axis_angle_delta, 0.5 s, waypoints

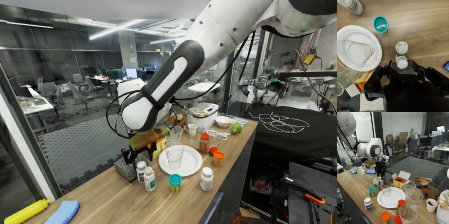R 670 189 90, -2 -1 -100, 17 99 -1, 64. Camera 286 427 488, 64 -68 -37, -74 -67 -4

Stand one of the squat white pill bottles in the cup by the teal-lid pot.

position: 0.6 0.3 -0.9; rotation: 0.26 -0.92 -0.29 1.1
